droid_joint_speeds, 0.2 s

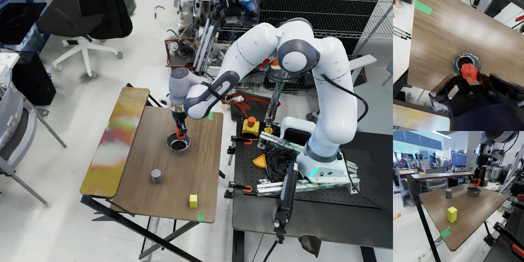R joints -10 28 5 -115 -5 145 -27, 612 -53 117, 2 0 -100, -43 90 -1, 42. Camera 403 809 1174, 10 -63 -77, -99 -16 1

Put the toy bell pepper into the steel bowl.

[0.03, 0.03, 0.00, 0.04, -0.01, -0.01, 0.04, 0.98]
